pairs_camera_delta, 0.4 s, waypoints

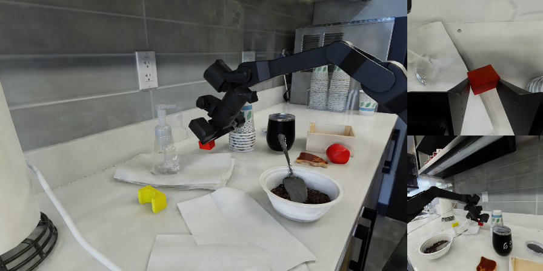R 15 12 716, -41 65 64, 68 -25 69, 37. Camera 302, -3 -95 -31

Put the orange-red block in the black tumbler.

position x=+59 y=-57 z=-39 rotation rx=+0.5 ry=+7.2 rz=+2.4 grip=-4
